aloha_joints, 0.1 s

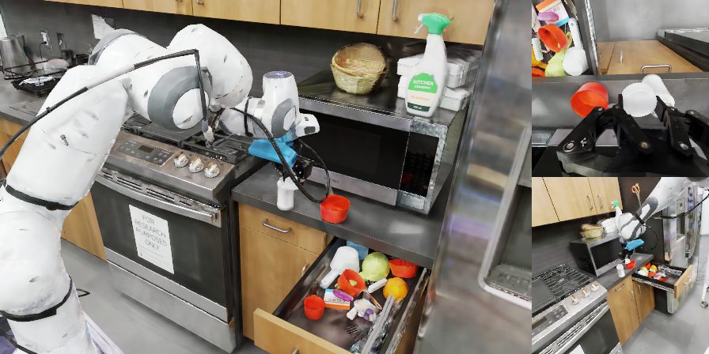R joints -27 34 30 -99 -24 141 12, 721 -5 127, 22 -1 -98, -4 100 -2, 51. Camera -156 -636 736, 67 56 -48, 64 -77 0
[-0.466, 0.598, 0.524, -1.734, -0.420, 2.459, 0.205, 0.58]

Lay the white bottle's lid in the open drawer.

[-0.636, 0.509, 0.558, -1.954, -0.367, 2.593, 0.081, 0.13]
